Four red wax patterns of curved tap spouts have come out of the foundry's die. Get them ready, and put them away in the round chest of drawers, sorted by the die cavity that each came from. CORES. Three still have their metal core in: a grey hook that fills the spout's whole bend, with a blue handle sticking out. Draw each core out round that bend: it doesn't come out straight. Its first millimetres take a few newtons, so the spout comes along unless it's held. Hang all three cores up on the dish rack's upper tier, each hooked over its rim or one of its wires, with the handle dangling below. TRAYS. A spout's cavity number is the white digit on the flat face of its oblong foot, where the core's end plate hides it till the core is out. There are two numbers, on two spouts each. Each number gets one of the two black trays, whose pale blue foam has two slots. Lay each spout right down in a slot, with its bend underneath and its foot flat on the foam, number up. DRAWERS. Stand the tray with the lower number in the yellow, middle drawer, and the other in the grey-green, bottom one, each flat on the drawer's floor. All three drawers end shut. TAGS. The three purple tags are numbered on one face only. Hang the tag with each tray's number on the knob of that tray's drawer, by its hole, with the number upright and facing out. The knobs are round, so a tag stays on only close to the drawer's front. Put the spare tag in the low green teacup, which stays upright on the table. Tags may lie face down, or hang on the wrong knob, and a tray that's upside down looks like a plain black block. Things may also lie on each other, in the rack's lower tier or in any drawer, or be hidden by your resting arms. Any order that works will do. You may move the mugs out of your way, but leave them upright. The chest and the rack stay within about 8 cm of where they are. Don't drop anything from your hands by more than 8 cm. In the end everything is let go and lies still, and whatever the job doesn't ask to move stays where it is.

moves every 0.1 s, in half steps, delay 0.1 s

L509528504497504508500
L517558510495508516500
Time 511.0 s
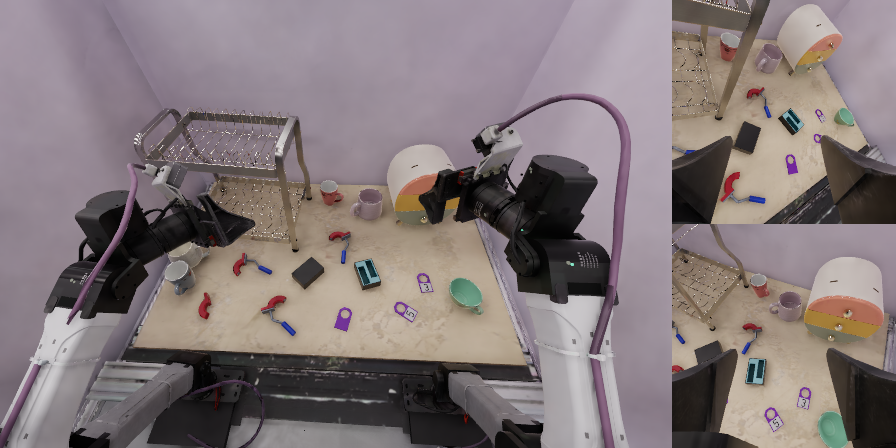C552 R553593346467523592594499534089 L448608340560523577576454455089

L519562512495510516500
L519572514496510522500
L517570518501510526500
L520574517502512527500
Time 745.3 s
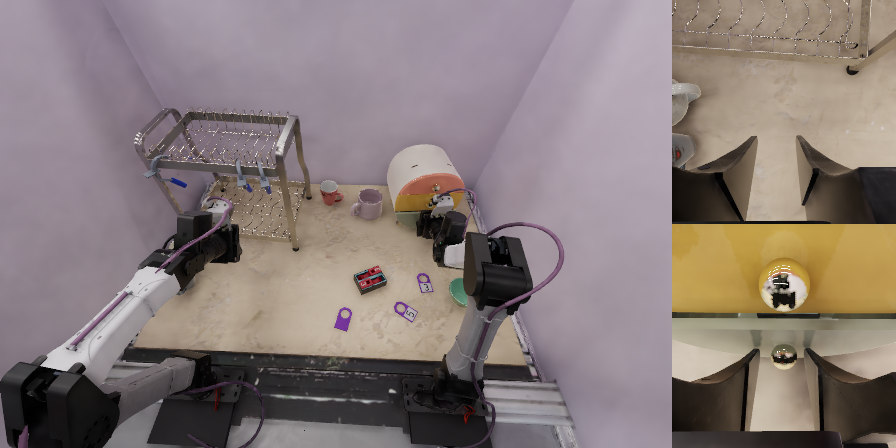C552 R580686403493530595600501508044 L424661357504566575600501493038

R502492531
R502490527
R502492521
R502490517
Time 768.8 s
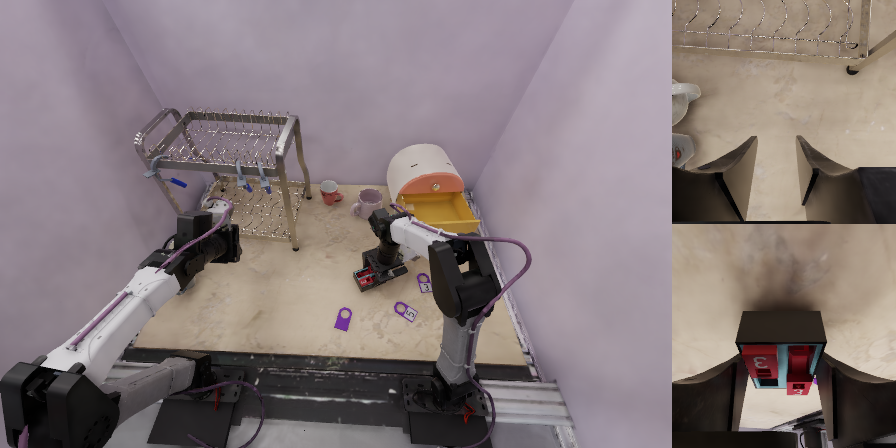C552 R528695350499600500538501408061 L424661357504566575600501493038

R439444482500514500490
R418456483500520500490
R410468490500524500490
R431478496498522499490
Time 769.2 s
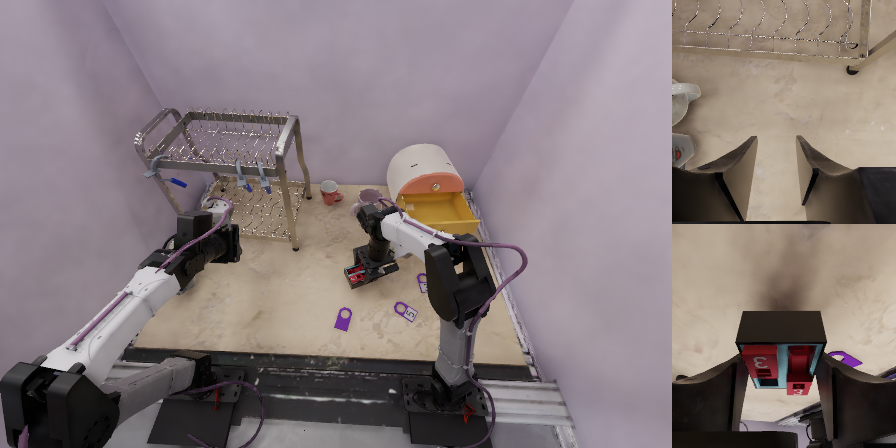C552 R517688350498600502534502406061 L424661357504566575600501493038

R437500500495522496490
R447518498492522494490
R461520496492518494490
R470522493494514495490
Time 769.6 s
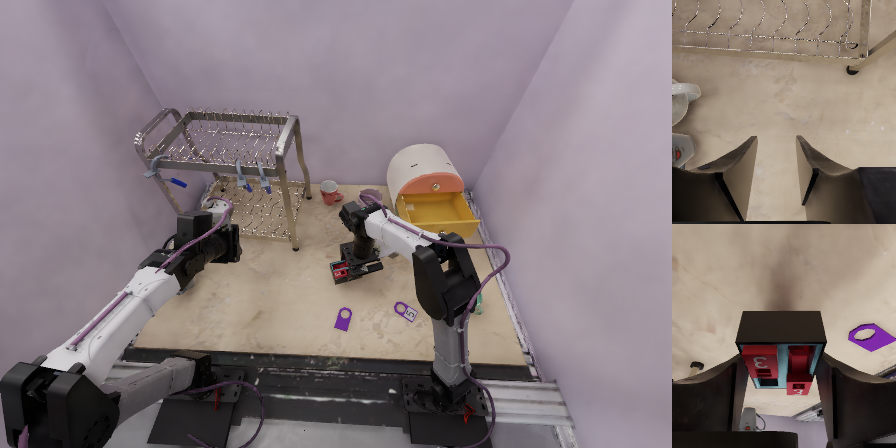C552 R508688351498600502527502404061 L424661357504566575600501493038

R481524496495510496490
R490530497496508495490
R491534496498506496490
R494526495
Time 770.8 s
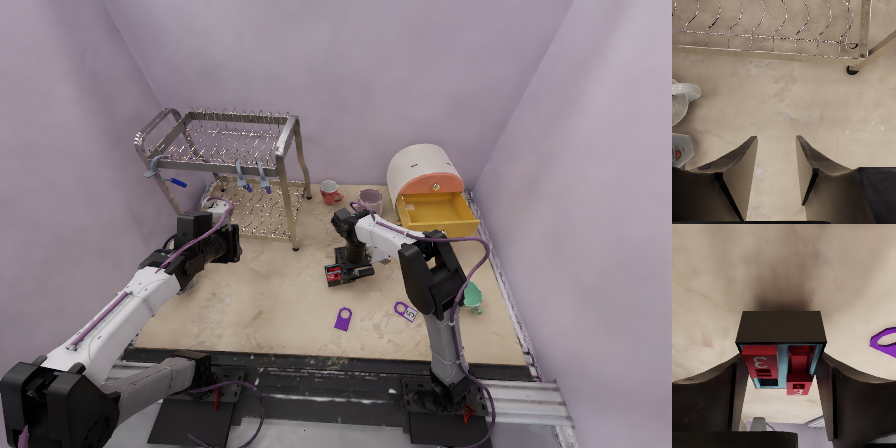C552 R504695352499600501521501402061 L424661357504566575600501493038

R504524485
R504518485
R504518485
R504518485
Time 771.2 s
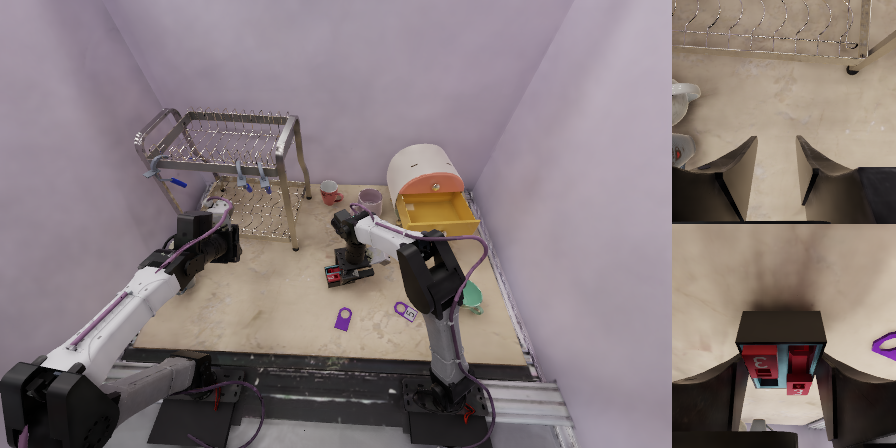C552 R504697352499600500521501402061 L424661357504566575600501493038

R504514488
R503508492
R504504498
R504502501
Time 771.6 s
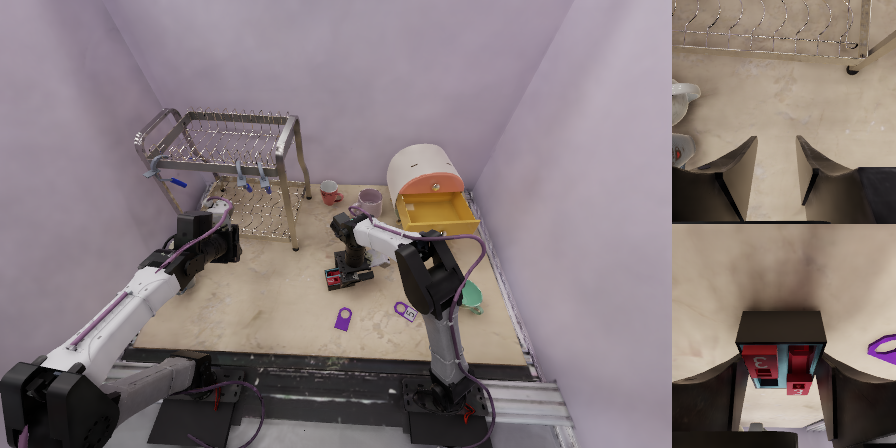C552 R504698350500600499521499402061 L424661357504566575600501493038

hold
hold
R502500501501500498518
R502500501500500500518
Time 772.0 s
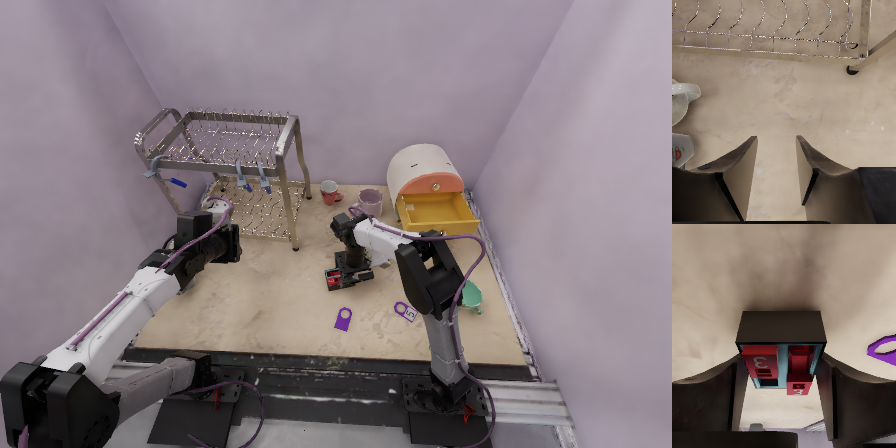C552 R504699350500600499521499402062 L424661357504566575600501493038

R502500501500500500515
hold
hold
hold
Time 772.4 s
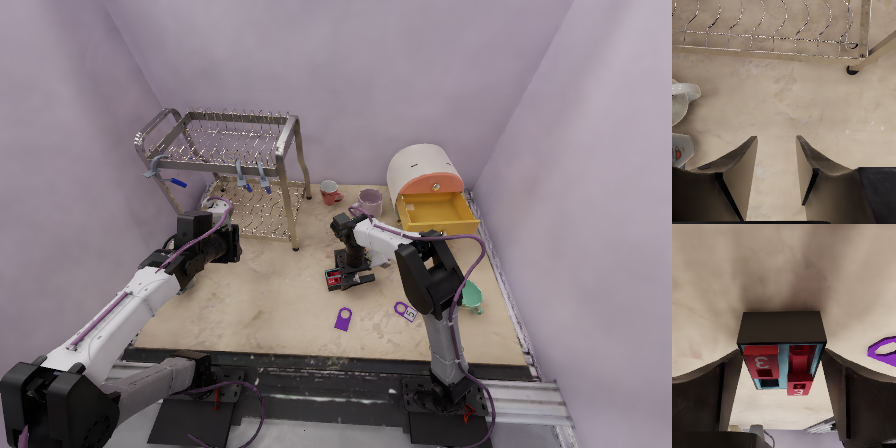C552 R504699350501600499521499402078 L424661357504566575600501493038

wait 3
R500474500
R500448500
R499426502502494501500
R496408505503492502500
R495412504506480505500
R497420500508468506500
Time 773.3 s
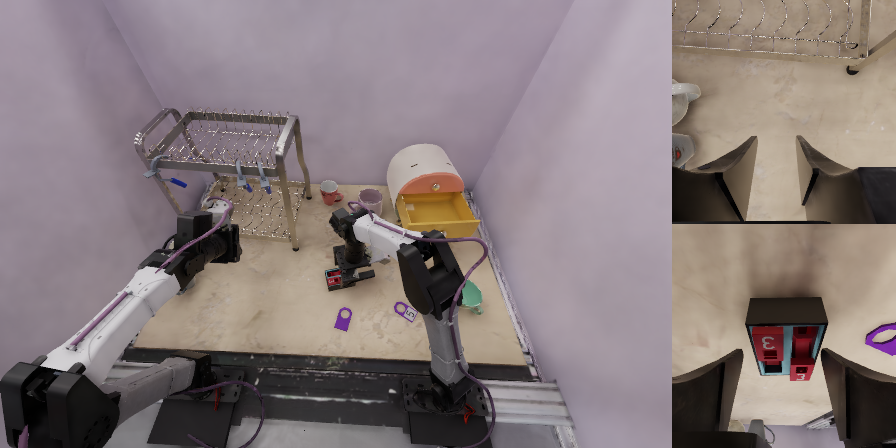C552 R504693352501600499523499403078 L424661357504566575600501493038

R498430499511456508500
R496434502514450511500
R494436505519446512500
R490436510522444514500
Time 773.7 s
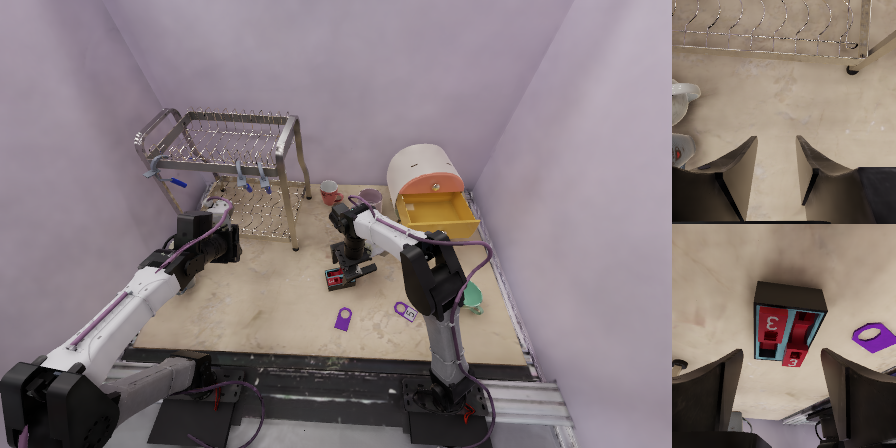C552 R504690351500600501539501408078 L424661357504566575600501493038

R488436516524442515500
R487440518525442516500
R489442522524442518500
R489444522524442518500
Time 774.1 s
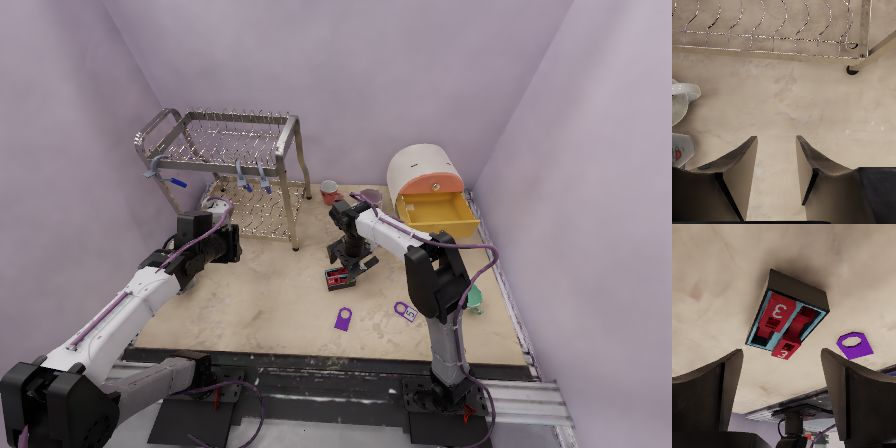C552 R504687351496600505561506421078 L424661357504566575600501493038

R489444522524442518500
R490444523527442518500
R488444523528442519500
R486446522528440519500
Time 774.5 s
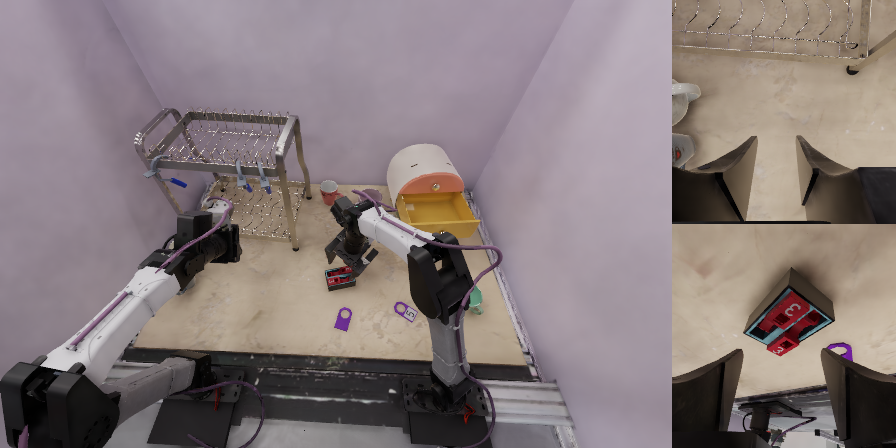C552 R504685352490599509579513439078 L424661357504566575600501493038

R487450520527440520500
R488454519526440519500
R490458517526442519500
R491458516527442518500
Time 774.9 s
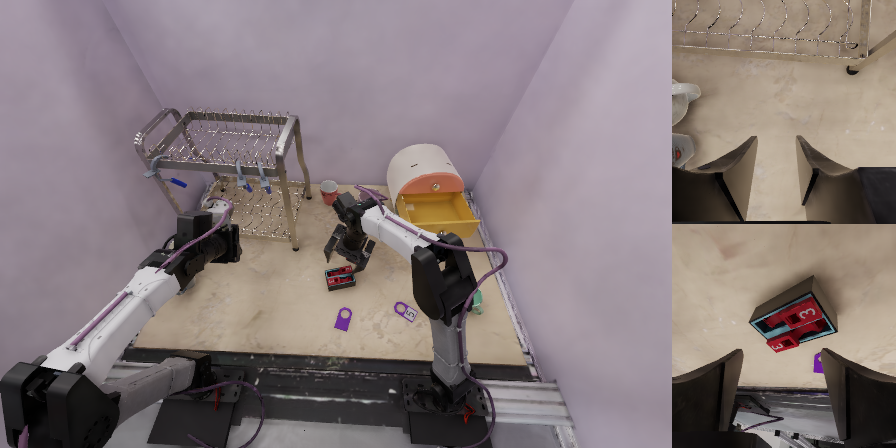C552 R504683354482597513591521466078 L424661357504566575600501493038

R491458516528440519500
R490458517527440520500
R490458517529440522500
R489460514529440522500
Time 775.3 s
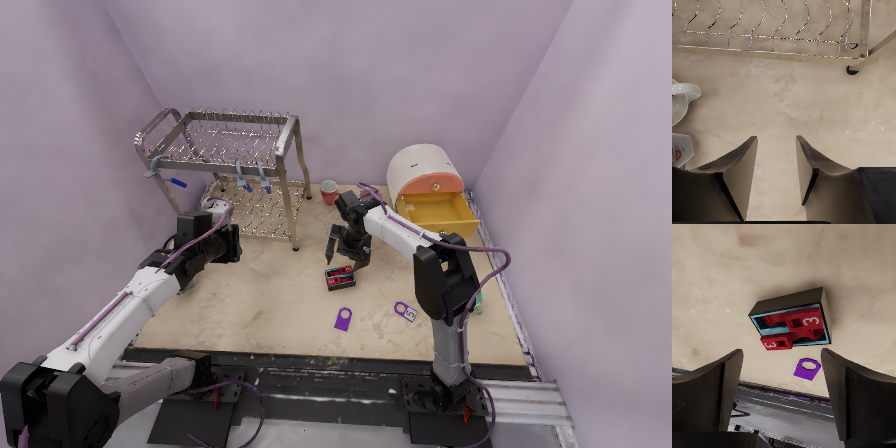C552 R504683355475596514596526488078 L424661357504566575600501493038

R490460513529440522500
R488458513530440523500
R486458515532440524500
R488458513532440524500
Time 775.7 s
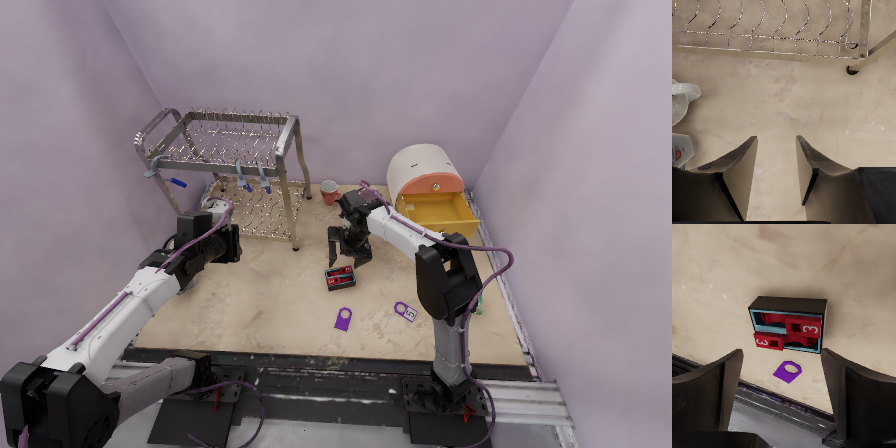C552 R504683355467594513594531514078 L424661357504566575600501493038

R488460513532440524500
R488460513534440525500
R487460510534440525500
R488462509534440525500
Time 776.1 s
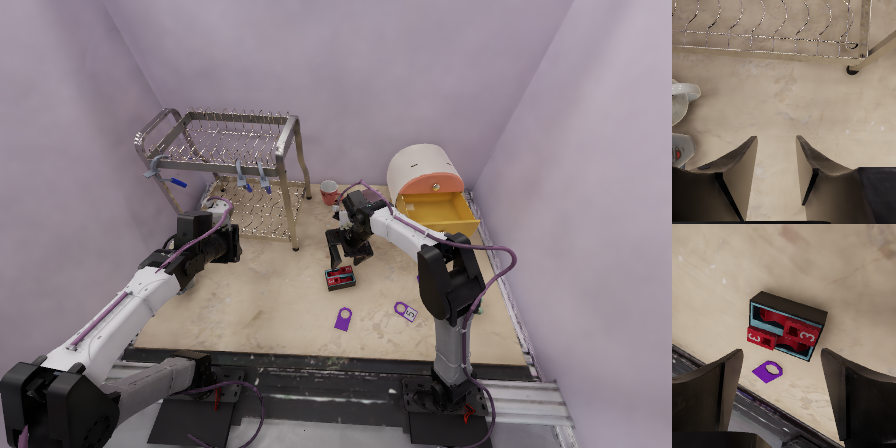C552 R505684356459591510585534540078 L424661357504566575600501493038

R487460508534440525508
R487462508534440525508
R488464506532440527506
R488464506534440528500
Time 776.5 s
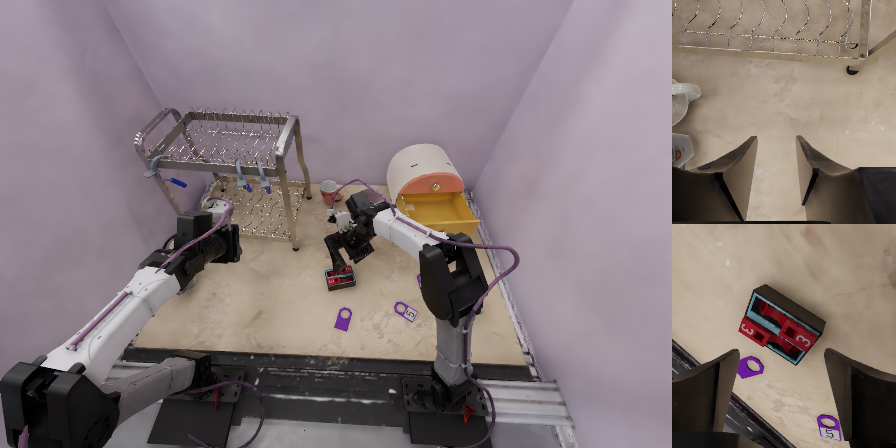C552 R505685355451587506568534565085 L424661357504566575600501493038

R489466504534440528500
R488468503534440528500
R488468503535440526500
R486468502535440526500
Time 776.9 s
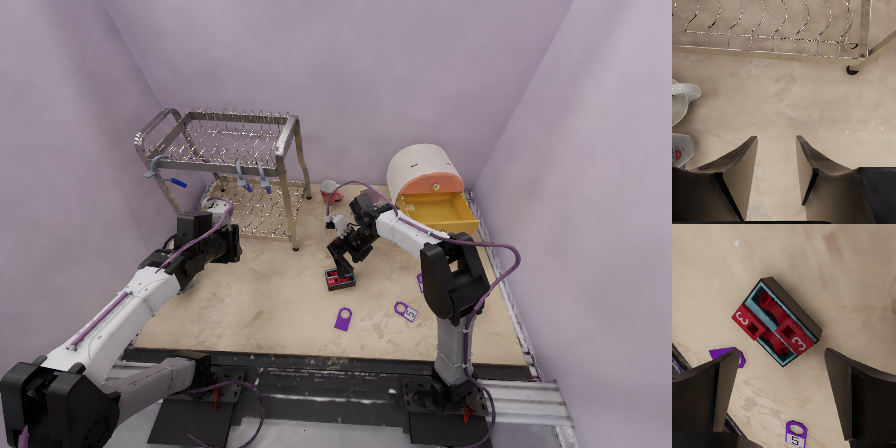C552 R506686355446584501551531580085 L424661357504566575600501493038

R487472500534440528500
R488474499534440528500
R488476496531442528500
R488480493531442528500
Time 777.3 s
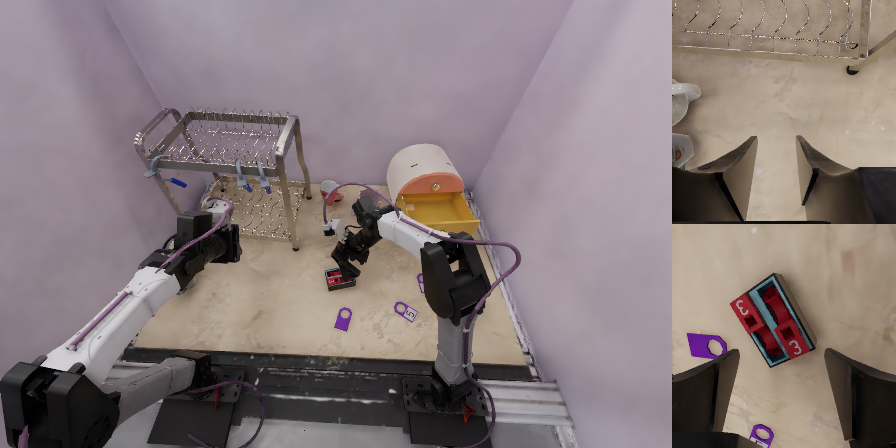C552 R507687354442581496526524593085 L424661357504566575600501493038

R485476494524456525500
R487480490522456524500
R488482489521456526500
R490482487516464522500
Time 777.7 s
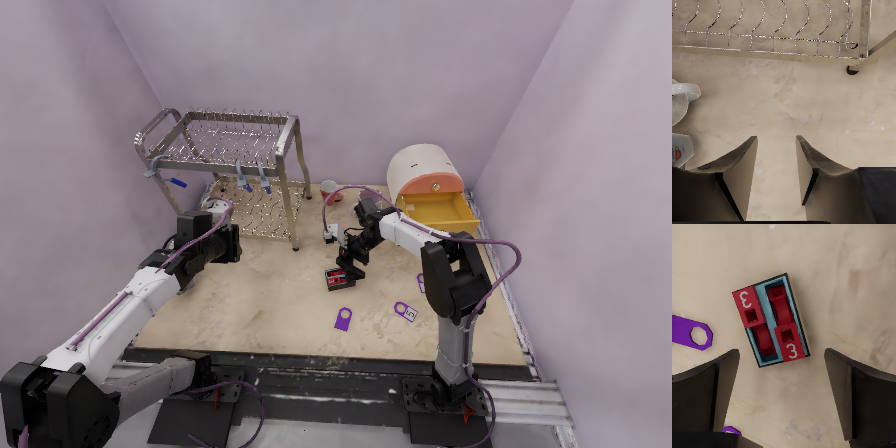C552 R506688354438578492505514599085 L424661357504566575600501493038

R489486484516460525500
R489490482518456526500
R488488483513464522500
R489488484508476519500
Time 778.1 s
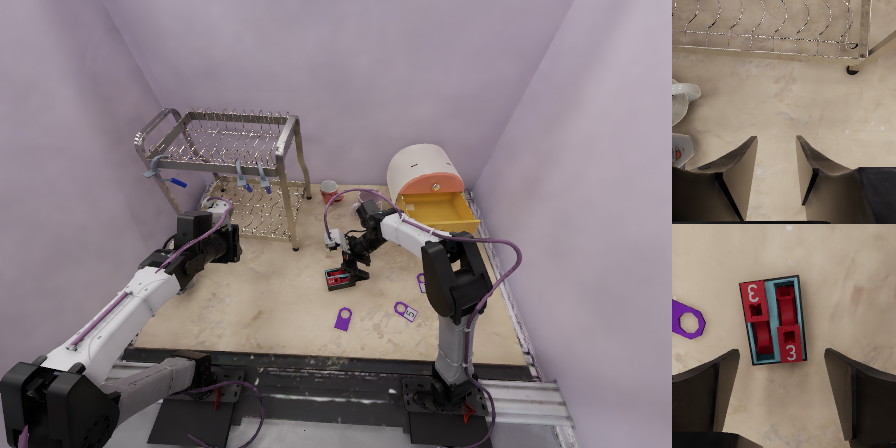C552 R507688354436576488487505599085 L424661357504566575600501493038

R487484488502486517500
R487484488498492516500
R487482490496494515500
R487482490496494515500
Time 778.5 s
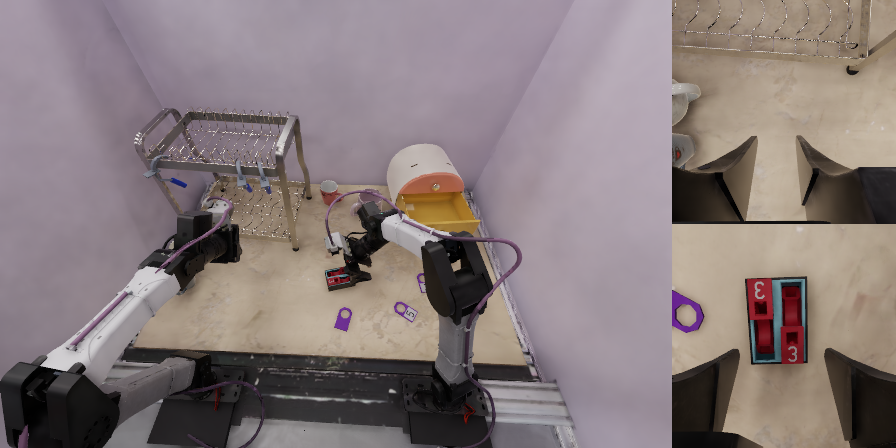C552 R506689353435575486481502598085 L424662357504566575600501493038

R489484492496496512500
R491486496498498509500
R492490497498500506500
R496492499
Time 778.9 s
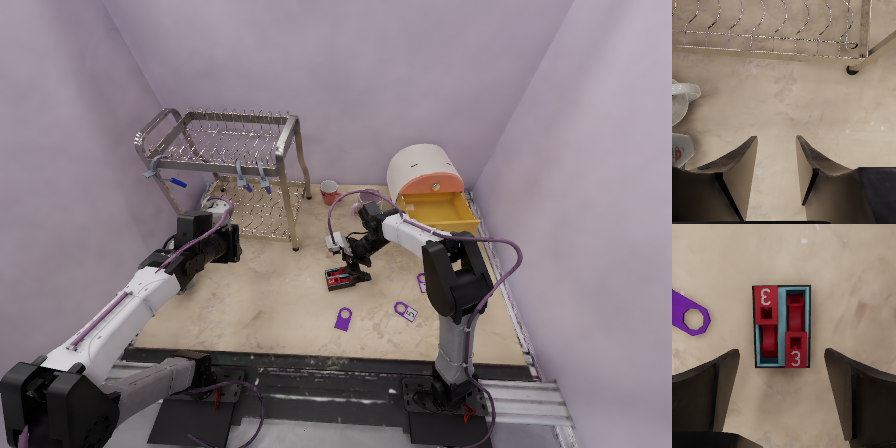C552 R505688352432572483479502598085 L424662357504566575600501493038

R497494500
R500496503
R500496503
R500496503
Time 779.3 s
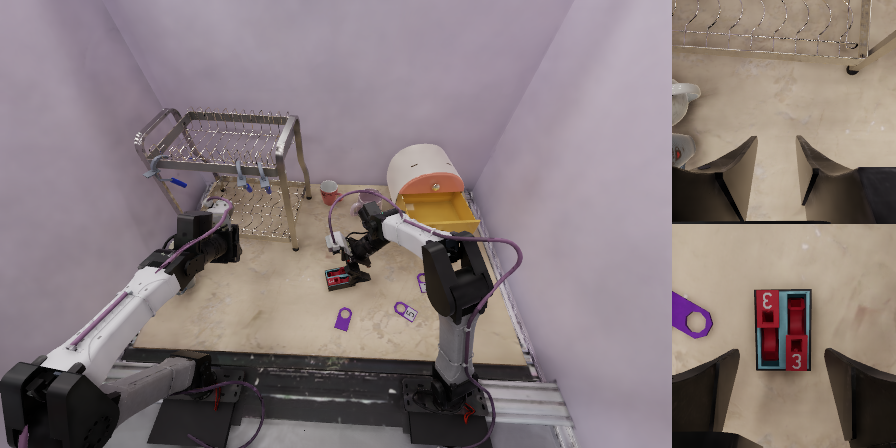C552 R505687352431571483478503598085 L424662357504566575600501493038

R500496503
R500496503
R500496503
R500496503
R500496503
R500496503
R500496503
R500498503
R502498504
R502498504
R500498503
R486504502506500499500
R472512504507500498500
R465520504507500498500
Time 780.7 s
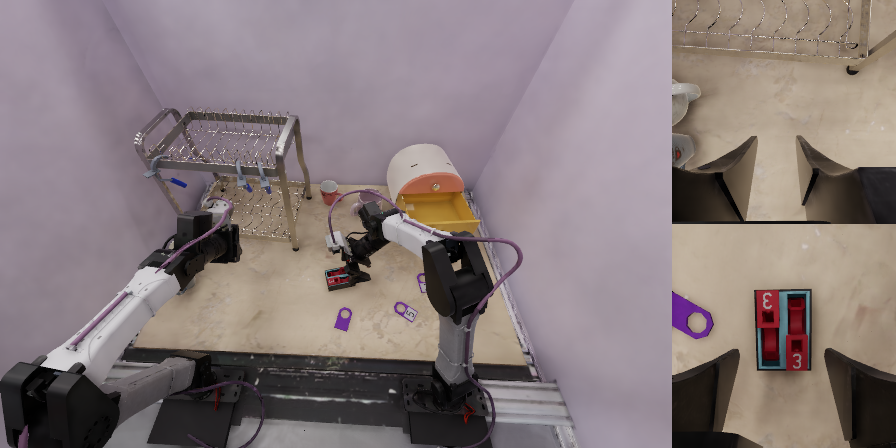C552 R505687352431571483479503598085 L424662357504566575600501493038

R463528500507500498500
R467534498
R475540496
R485538496
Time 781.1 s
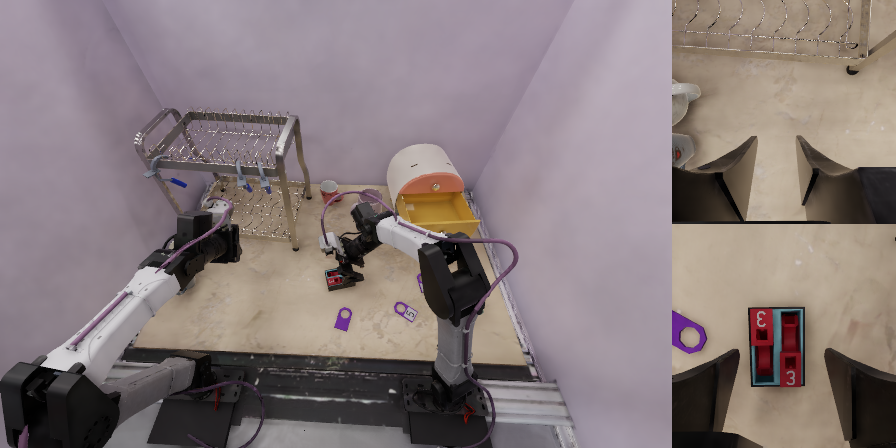C552 R500687352431571486479500598085 L424662357504566575600501493038

R486540495
R488542493
R484546491
R487544490
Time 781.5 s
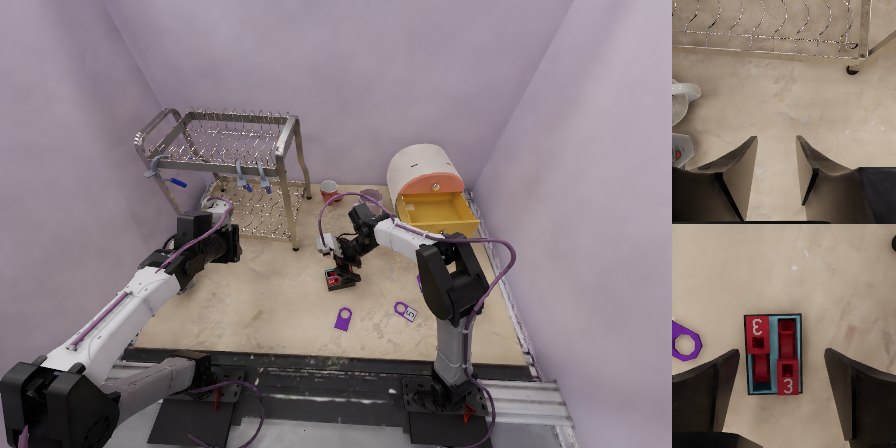C552 R498688352430571487480498598085 L424662357504566575600501493038

R492546487495498496500
R499548482491496496500
R500548480491496496500
R500546483491496496500
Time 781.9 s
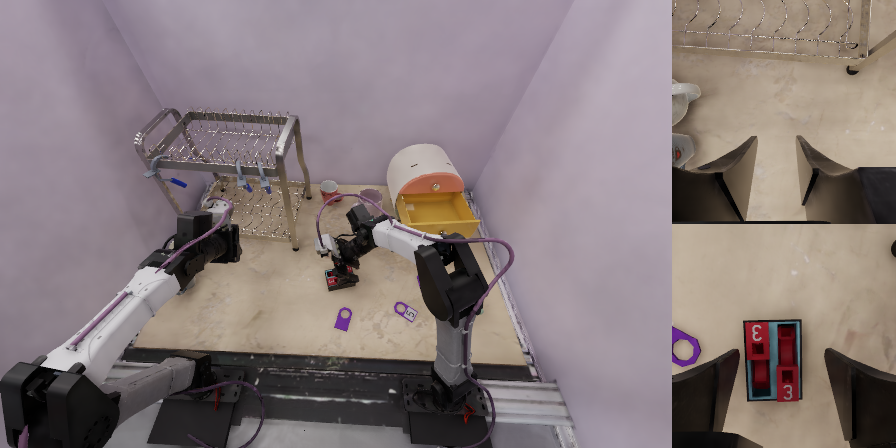C552 R496688352430570487480497598085 L424662357504566575600501493038

R500544483491496496500
R500544483491496496500
R500544483491496496500
R500544483491496496500
R500540483492496497500
R498526486
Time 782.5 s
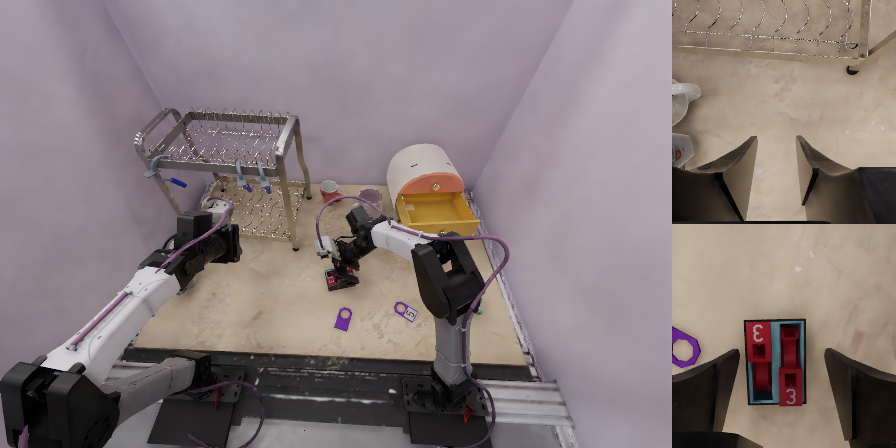C552 R497692351431571485480501598085 L424662357504566575600501493038

R496508495
R494496505
R495494506
R496494505
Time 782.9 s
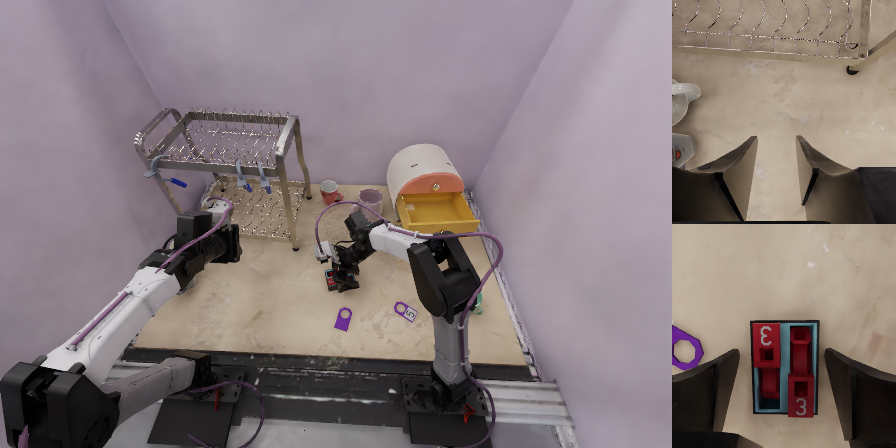C552 R497695349432571483478503598085 L424662357504566575600501493038

R498494503
R499494502
R499496502
R499496502
R499496502
R499496502
R499496502
R499496502
R499496502
R499496502
R499496502
R499496502
R499496502
R499496502500500500466
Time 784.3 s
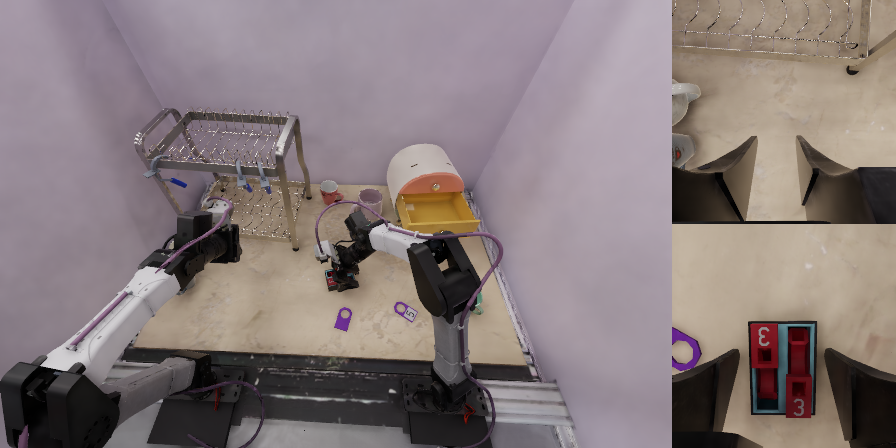C552 R497695350432571483478502598085 L424662357504566575600501493038

R499496502500500500466
R499496502500502500475
R499496502500500500491
R499496502500500500491
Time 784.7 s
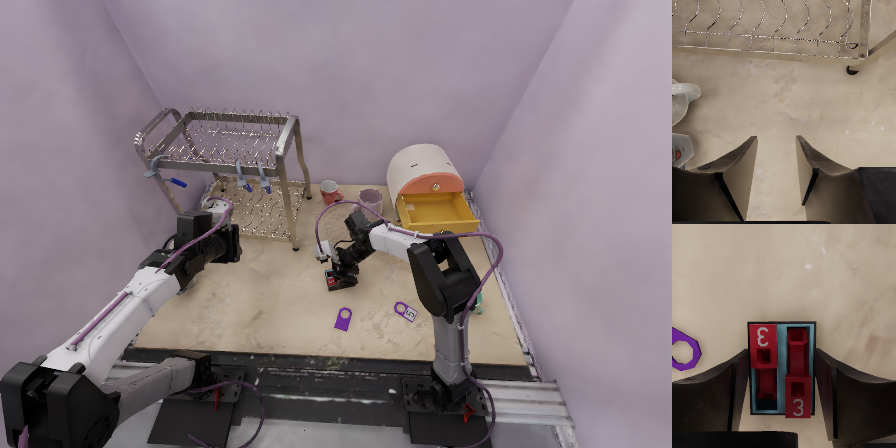C552 R496695350432571483478502598061 L424662357504566575600501493038

R499496502500500500491
R500498500
hold
R502476497
R502452497
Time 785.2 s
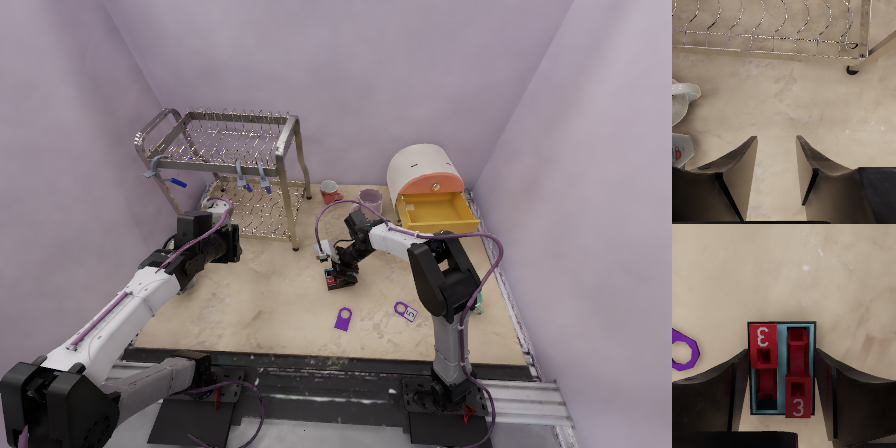C552 R496694350432571483478502598061 L424662357504566575600501493038

R506426505500504500490
R513410510500508500490
R530398523501522498490
R550396537500534497490
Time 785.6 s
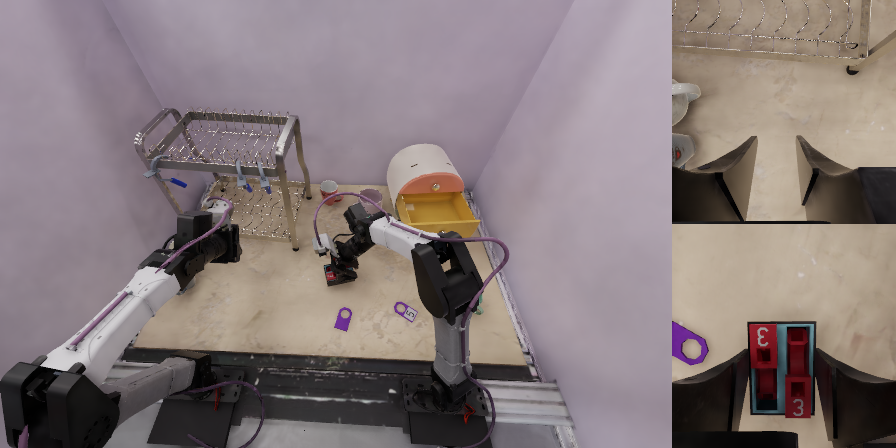C552 R496686351432571484479502598061 L424662357504566575600501493038

R567402548496546495490
R579406554495554494490
R580412550496558492490
R582412544494560491490
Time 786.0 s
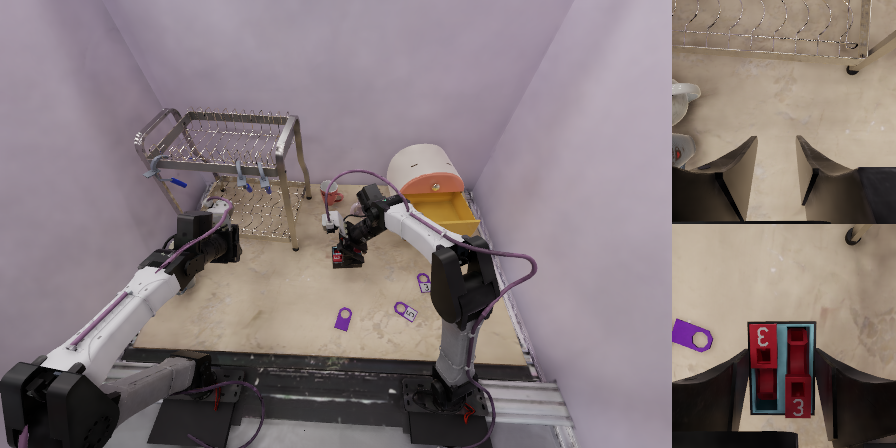C552 R503672359429570496497502600061 L424662357504566575600501493038

R581412538497560490490
R581410538499562492490
R585414534499562492490
R587418531499564492490
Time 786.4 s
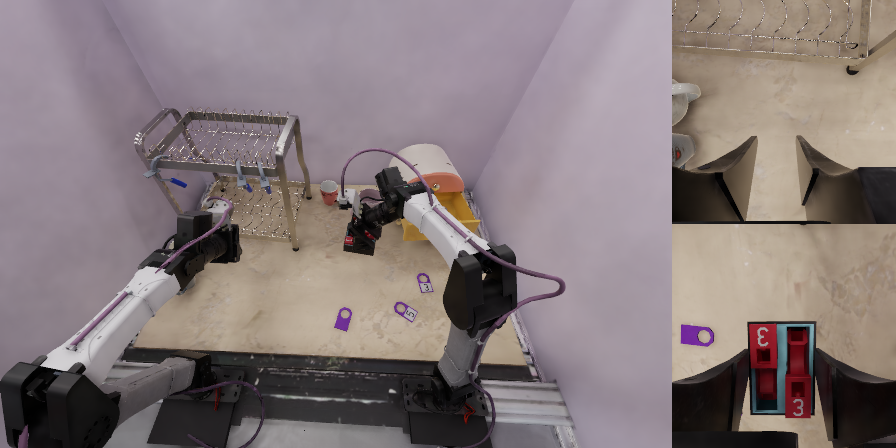C552 R514658365431571515526504596061 L424662357504566575600501493038

R592422531500564493490
R594426531502564491490
R597434531503564492490
R600438533505562494490
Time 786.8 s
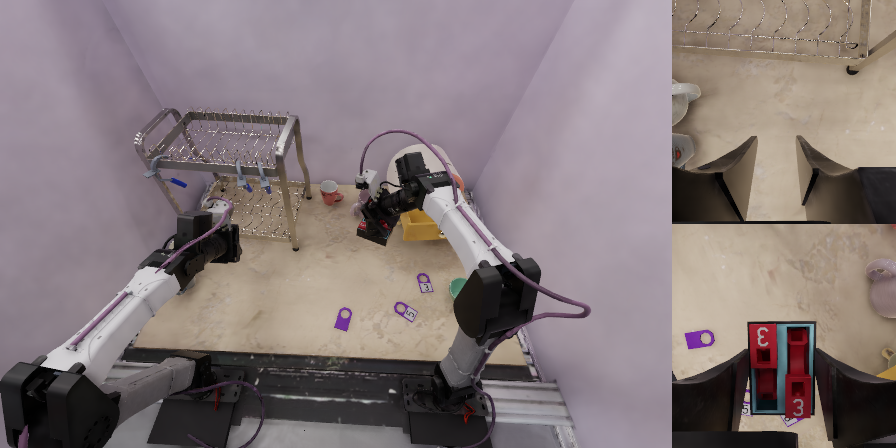C552 R526647369439572532551505586061 L424662357504566575600501493038

R579454524505550494490
R581458528505548494490
R586460532505550494490
R577466528506544495490
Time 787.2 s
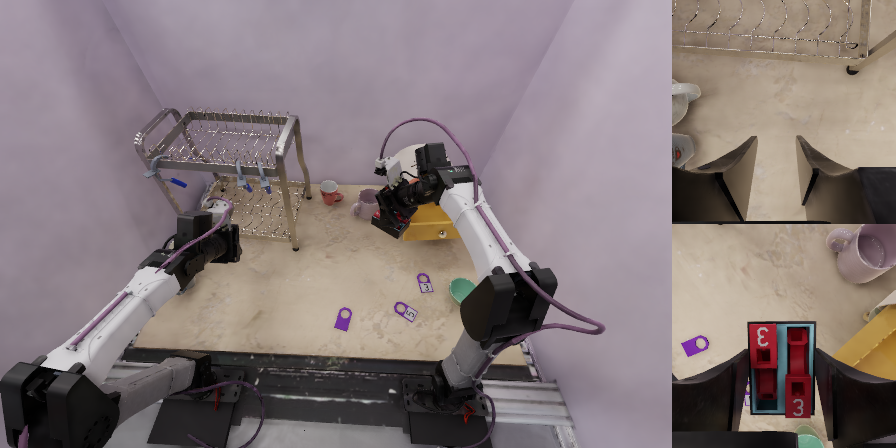C552 R535643372446573542566505575061 L424662357504566575600501493038

R589468535508548493490
R595474537508550493490
R586472535508544493490
R592474541510546493490
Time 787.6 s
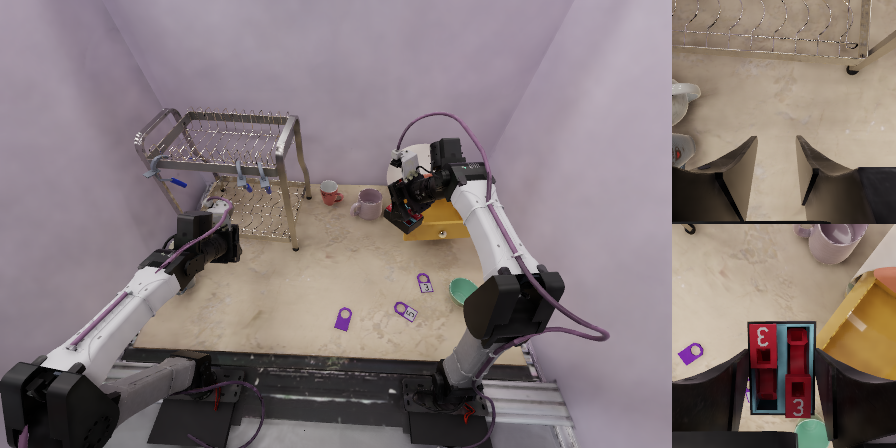C552 R545640375455574551579506561061 L424662357504566575600501493038

R598478546509548492490
R589488545508544493490
R596494552508546493490
R598506559508548493490
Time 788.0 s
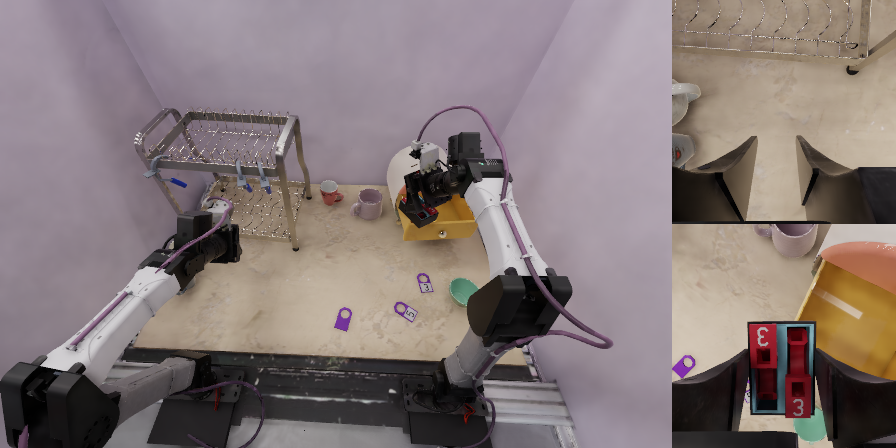C552 R556637378465573559588505547061 L424662357504566575600501493038

R593510560506546492490
R598512566508548493490
R596508565510546493490
R586504559512542491490
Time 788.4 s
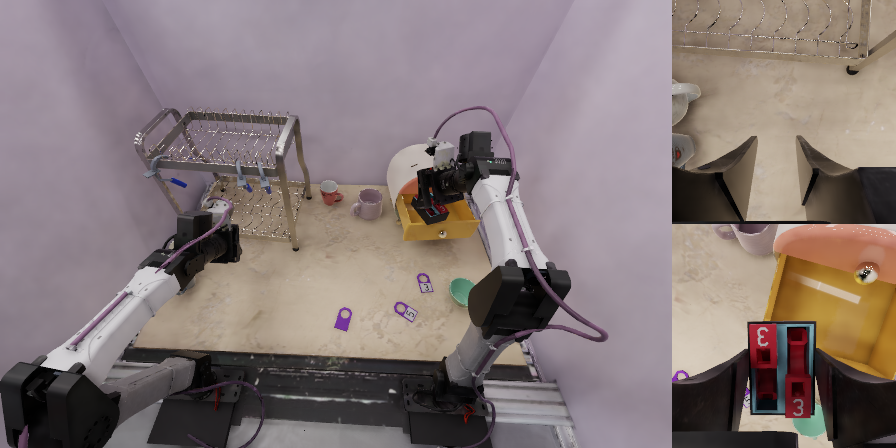C552 R566639382476575562595505530061 L424662357504566575600501493038

R581504556512538491490
R573500552512534491490
R566498549513530492490
R558498546512528491490
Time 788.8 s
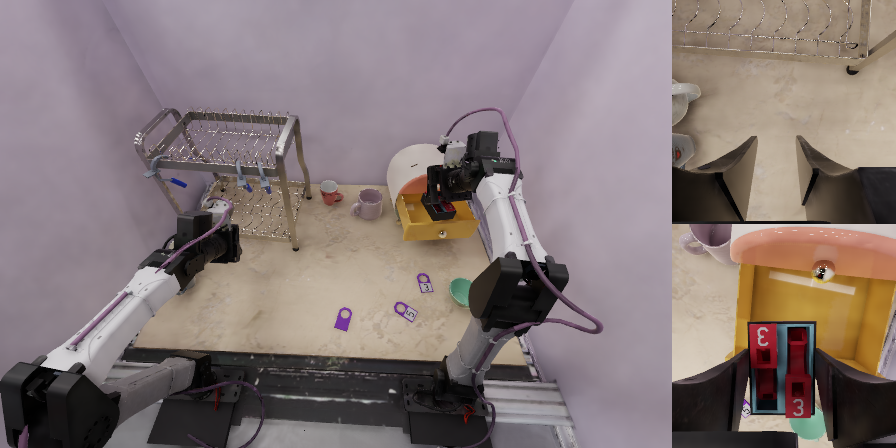C552 R574641387485574565598505517061 L424662357504566575600501493038

R555500544512526491490
R547498540512520491490
R542500541512518491490
R536500542512516491490
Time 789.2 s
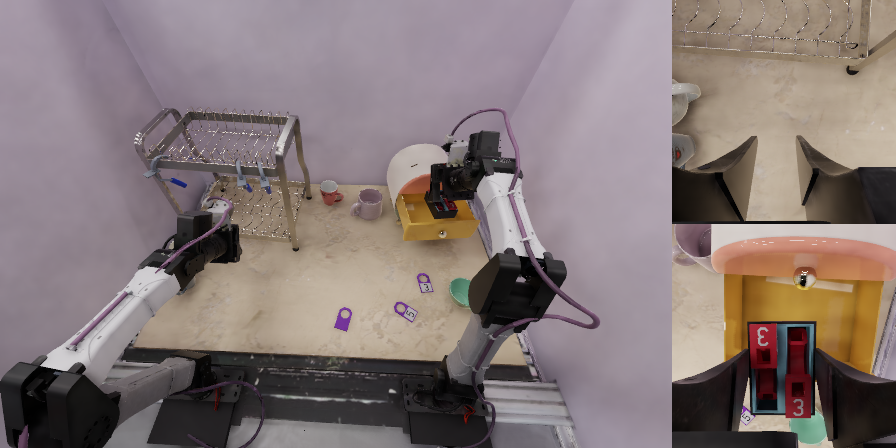C552 R577642389488574566599505512061 L424662357504566575600501493038

R534498541512514491490
R533500542510512490490
R533500542510512490490
R530500543510512490490
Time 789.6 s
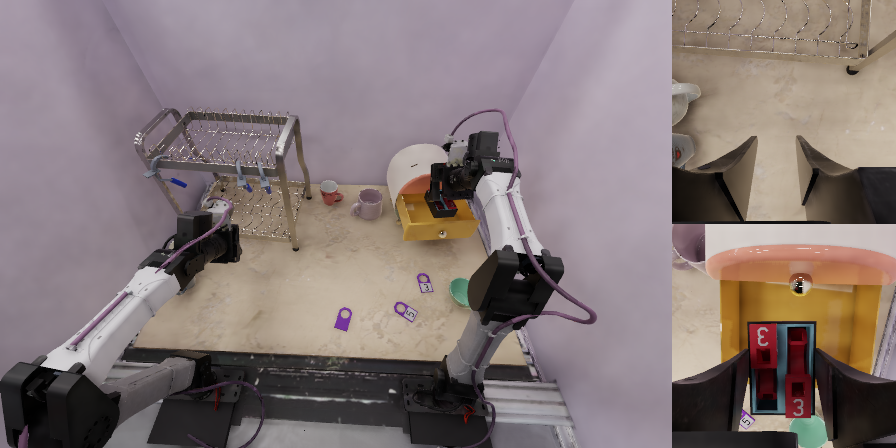C552 R577643391489574566599506511061 L424662357504566575600501493038

R531500536510512490490
R532496531510512490490
R531492528512512491490
R530492527512512491490
